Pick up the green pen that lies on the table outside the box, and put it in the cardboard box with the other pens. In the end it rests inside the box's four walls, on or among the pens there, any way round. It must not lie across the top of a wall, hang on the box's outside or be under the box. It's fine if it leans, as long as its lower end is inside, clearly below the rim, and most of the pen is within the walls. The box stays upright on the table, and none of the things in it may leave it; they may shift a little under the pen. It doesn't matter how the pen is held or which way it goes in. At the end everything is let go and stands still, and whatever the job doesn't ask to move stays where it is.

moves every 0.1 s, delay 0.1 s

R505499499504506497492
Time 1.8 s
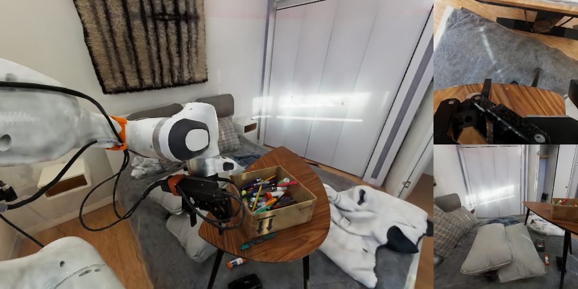C528 R493614329501595468411516543082e420516259

R510497498509512495493
R519495496513517492488
R525494492516520491493
R528493490517521490487
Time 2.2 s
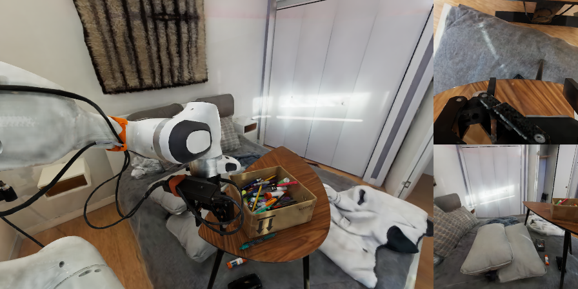C528 R496614329503597474417517553070e419517258

R528493489517522490493
R528494490517522490488
R528496490517522490493
R529498490516522490487
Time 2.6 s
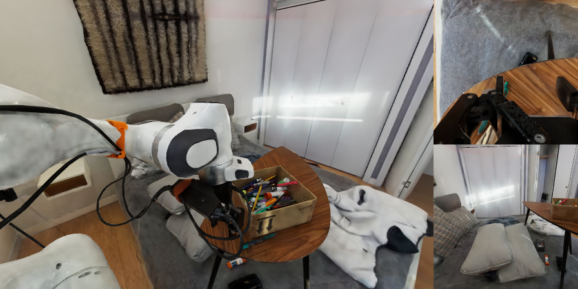C528 R506612327509599490433514573052e412520255

R527499491516521490493
R520500492512516493495
R517501493510513494500
R515502494510512494500
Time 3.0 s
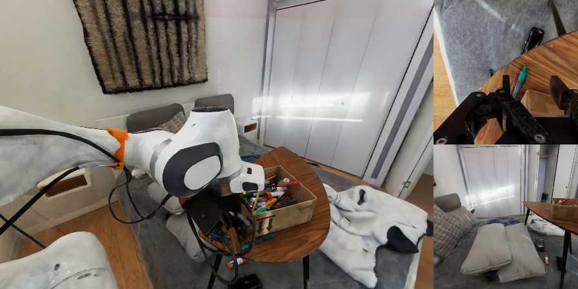C528 R513612325515599499446509584045e408522255

R514502495509512494500
R512502494508511495500
R509501495506508496500
R508502495506507497500
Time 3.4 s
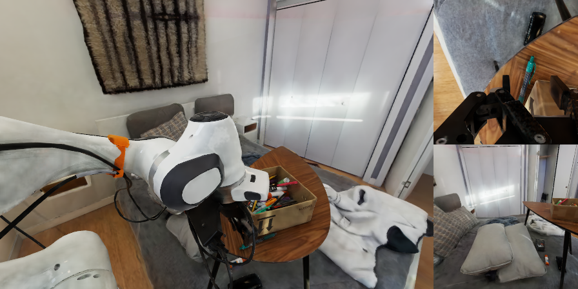C528 R517613324521598504456506590045e406523255

R508503495507508497500
R508505495507509496500
R507505495507508496500
R504503496505506497500
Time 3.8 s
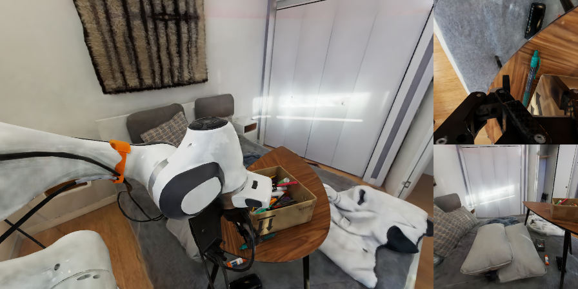C528 R519614323524597507462502592045e405523256

R502501496504504498500
R501499497503503499500
R501498497502502499500
R501498497502502499500
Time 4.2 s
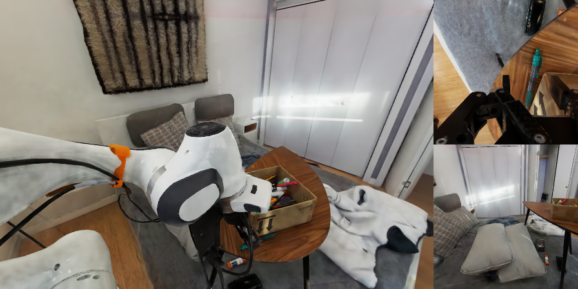C528 R520615323525596508464502593045e404524256

R501498497
R501499498
hold
hold
hold
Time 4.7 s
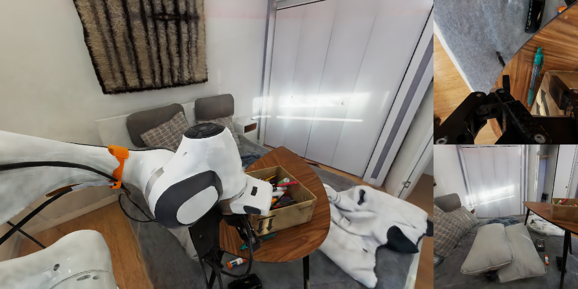C528 R520614322526596509465500594045e403524256

hold
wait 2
R497509507500501501500
R493519514500502501500
R494529517499503501500
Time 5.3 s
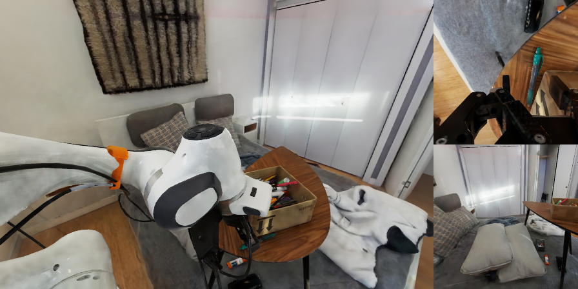C528 R520615323526596510466499594045e403524256

R496533517498503502500
R498532516498503502500
R500523513498502502500
R501519511
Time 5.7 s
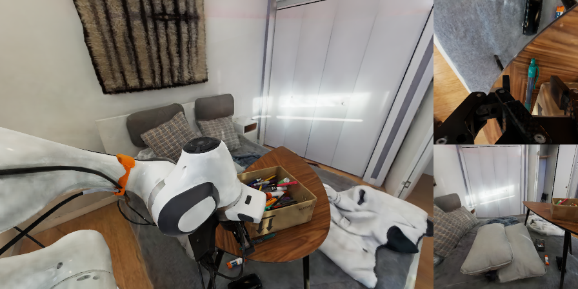C528 R519624326526596509469500595045e407521260

R502516509
R502515508
R502514507499501501500
R502514506
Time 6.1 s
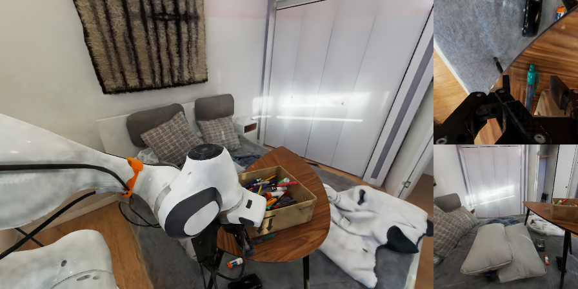C528 R519628327526596509469499595045e411518263

R501510505
R501510504
R502510504
R502509504
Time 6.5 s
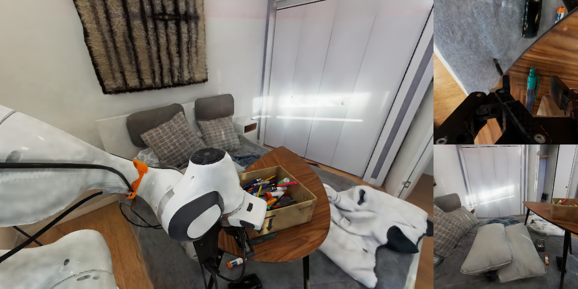C528 R520630328525596509470499595045e414516265

R502508503
R501506503498500501460
R501504502498500500460
R501503502499500500460
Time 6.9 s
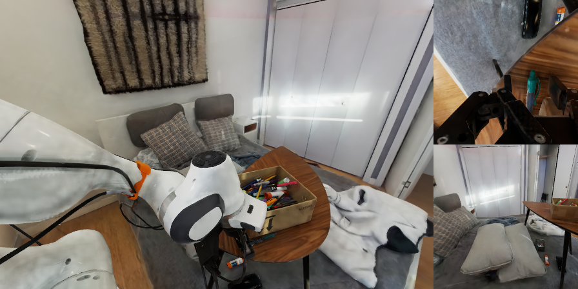C528 R520632328525596509470499595038e416516266

R501502503499500500466
R501502502499500500475
R500502502498500500483
R500502502498500500485
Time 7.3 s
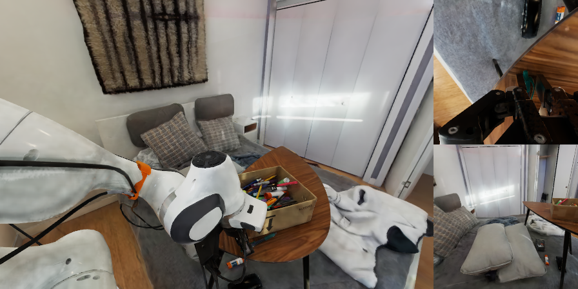C528 R520632328525596509470499595015e416515266

R500502501498500501485
R501502500499500501485
R501502499
R500502499
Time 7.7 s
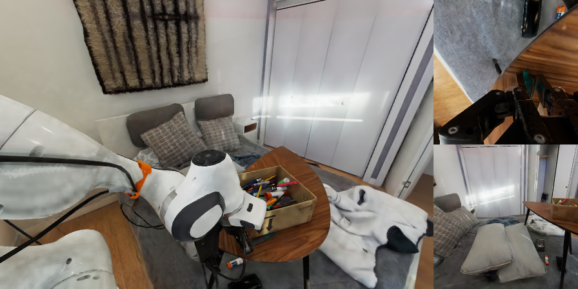C528 R520632329525596509470499595015e416515267

R500502498
R499502498
R499502498
R499502498
R499502498
R499502498
R499502498
R499502498
R499502498
R499502498
R499492495
R498482493
R498462490
R498442489
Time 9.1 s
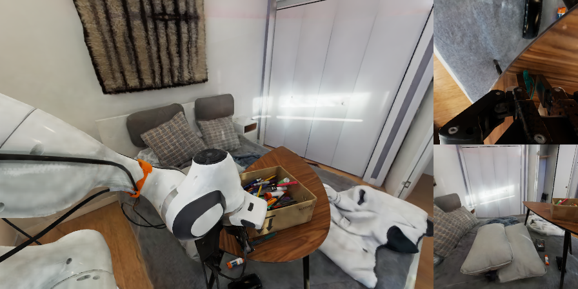C528 R520630328524597507471500596015e414516265

R499426493
R497419496
R496425502502497499490
R494433508502497500490
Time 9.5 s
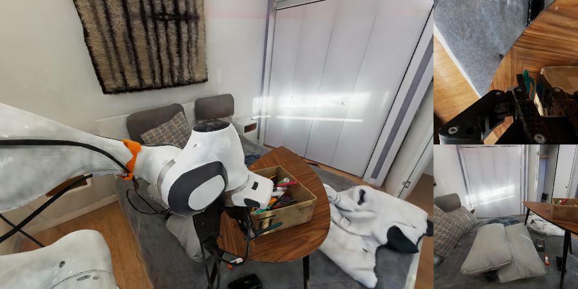C528 R522610326526597505473502596014e408520260

R493455510502497501490
R493473509502497502490
R493487506502497502490
R493493504502497502490
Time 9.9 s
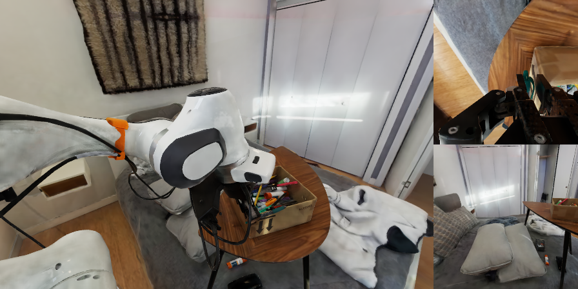C528 R522601328527596506473502596014e405523258

R493494504502497502490
R493494504502497502490
R494494503502497501490
R495494501
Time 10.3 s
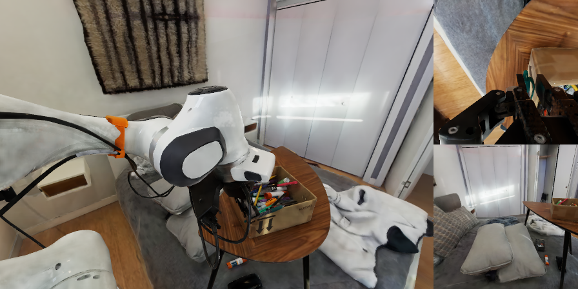C528 R521600329525597507472501596014e405523258

R497496500
R498498499
hold
hold
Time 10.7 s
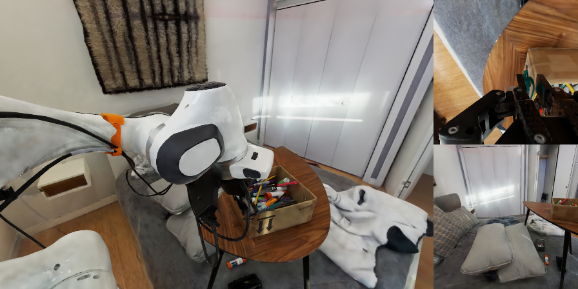C528 R520599329525596508470500595014e404523257

R500502499
R500502499
R500502499
R500502500
hold
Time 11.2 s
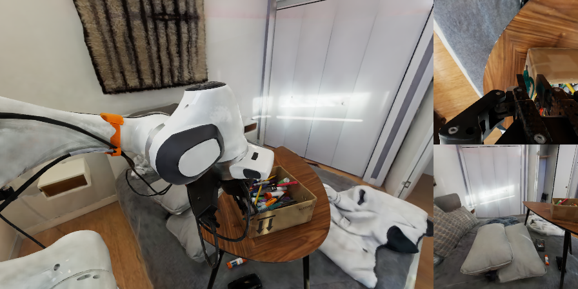C528 R520599329525597508470500595014e404524256

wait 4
R506495512
R510490524
R516487537
R520486546
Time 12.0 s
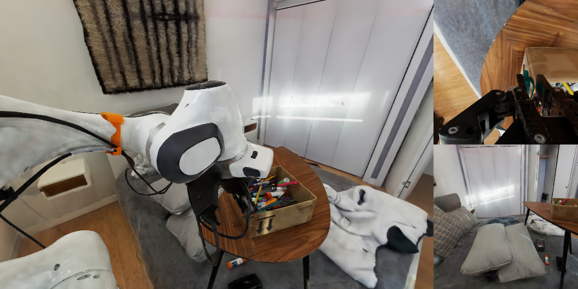C528 R521597332525596510468499595014e407522257

R521489545
R523495548498503501490
R524499550498503501490
R523501548499503501490
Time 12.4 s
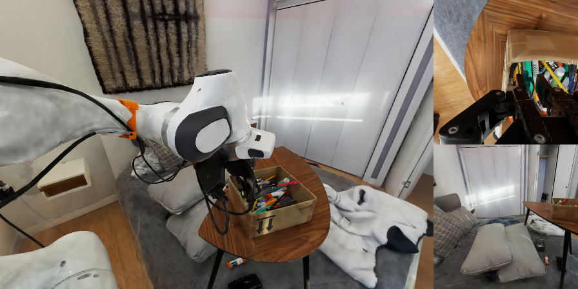C528 R525594342525596509468499595014e413518262

R522511547
R521520546
R518523541
R515528533
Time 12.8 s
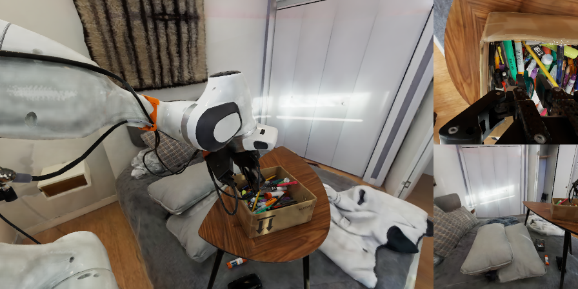C528 R530598354525596509468500595014e424512271

R512529526
R509528520
R507525517
R506520514
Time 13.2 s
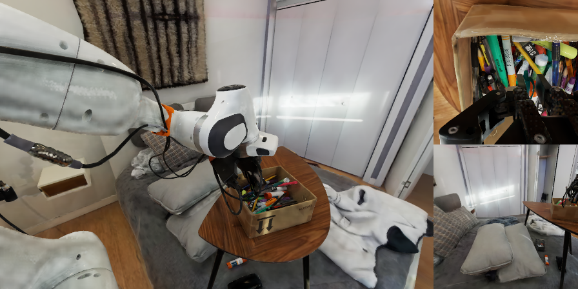C528 R533605359524597508469499595014e430510277

R504518511
R503515508
R502514506
R502513505
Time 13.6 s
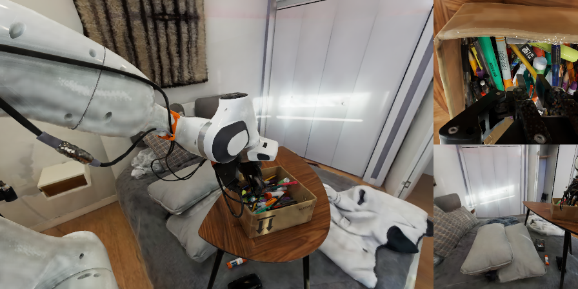C528 R533610361523597509469499595014e433510280

R501513505
R501513504
R501511504
R502508504
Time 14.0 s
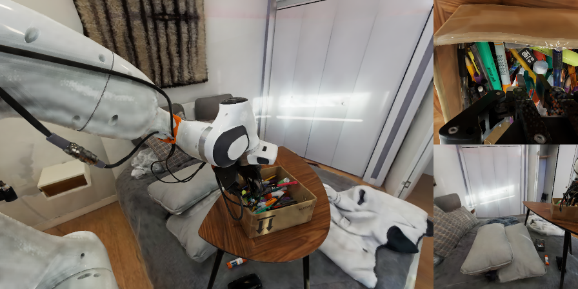C528 R533613361523597509469499595014e434510281

R502505504
R502504504
R502503503
R502503503
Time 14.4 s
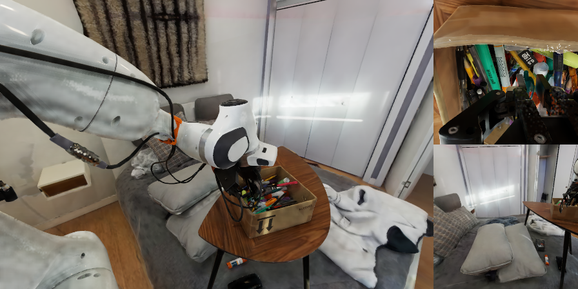C528 R533614362523597509469499595014e435510281

R502503502
R503503500
R503502498
R503500498
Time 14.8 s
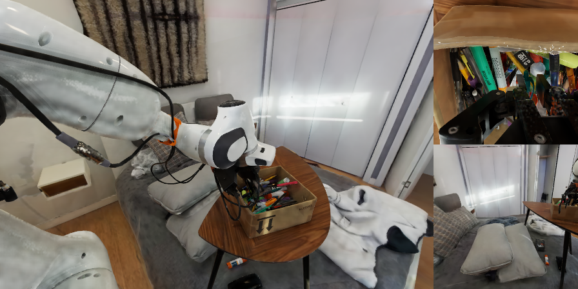C528 R533615363524597508470499595014e435510282

R502499498
hold
hold
hold
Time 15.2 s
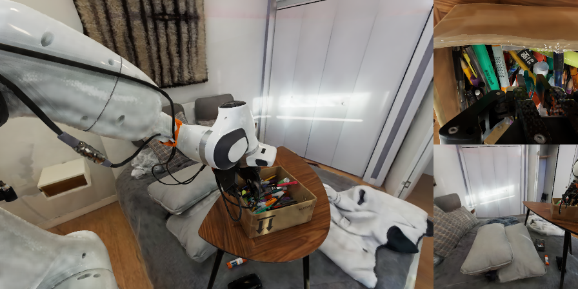C528 R534615362525597508470500596014e435510283

hold
R500498500500500500518
R500498500500500500518
R500495500500500500518
R500493500500500500511
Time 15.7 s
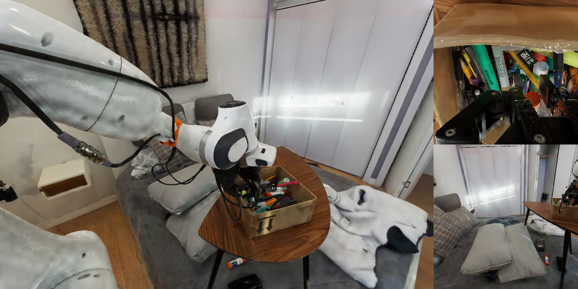C528 R534615362525597508470500596026e435510282

R500481500500500500519
R499471499499500500516
R498454498499500501540
R497441498499499501538
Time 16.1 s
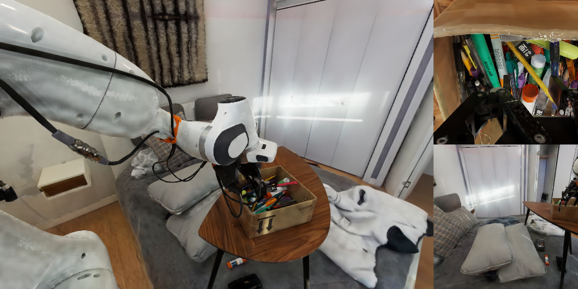C528 R535610363526596508471500596047e434510281

R496438498499499502530
R494441498499498502522
R494462499499498503514
R494480500500498503506
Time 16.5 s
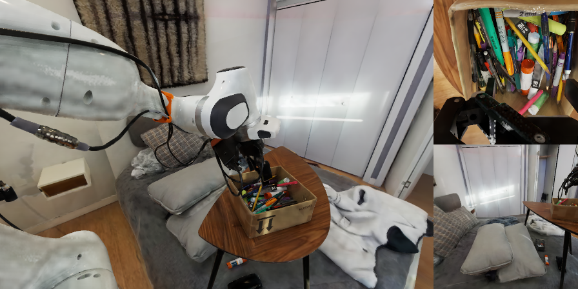C528 R536593362528596507472501596079e429510278

R494495501500498504500
R494501501500497504500
R494502501500497504500
R494502501500497504500
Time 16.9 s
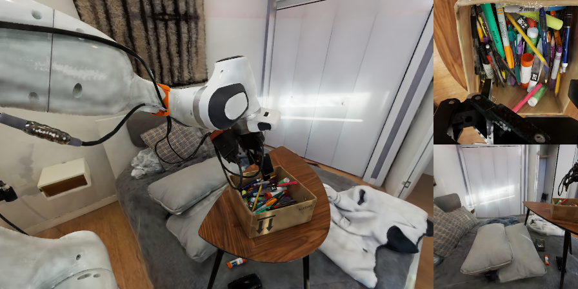C528 R535589362528596507472501596082e428511277

R494501502500498504500
R496500502500499503500
R498499503
R500500503
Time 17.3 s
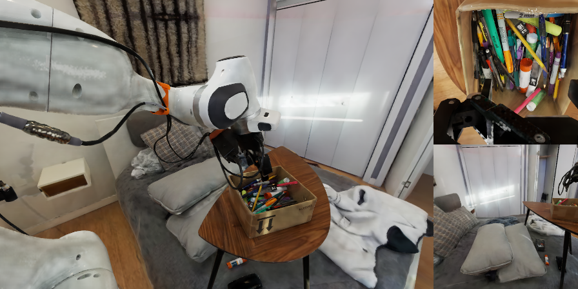C528 R534589362526596507470501596082e428511277

R501501502
hold
hold
hold
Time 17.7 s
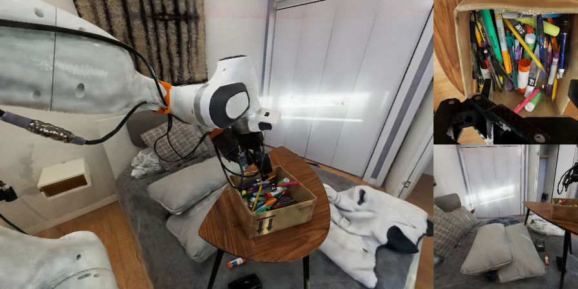C528 R534590362525597507470500595082e429511277

hold
hold
hold
hold
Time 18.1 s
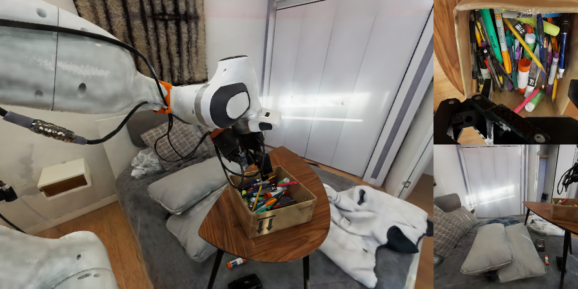C528 R534590362525597507470500595082e429511277

hold
hold
hold
hold
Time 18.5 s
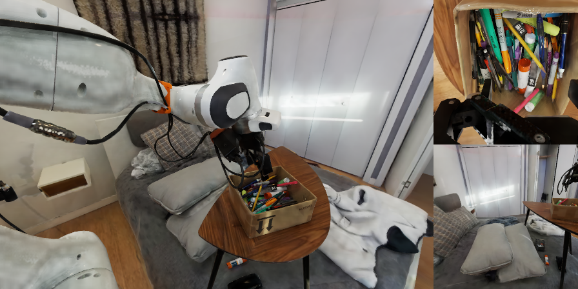C528 R534590362525597507470500595082e429511277

hold
hold
hold
hold
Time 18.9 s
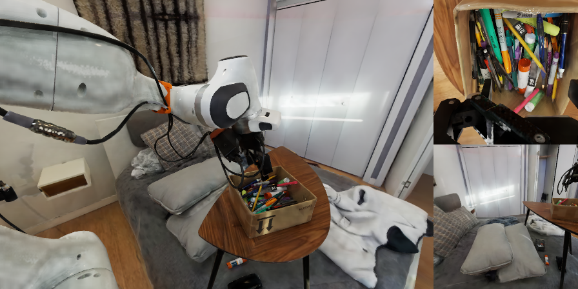C528 R534590362525597507470500595082e429511277

done
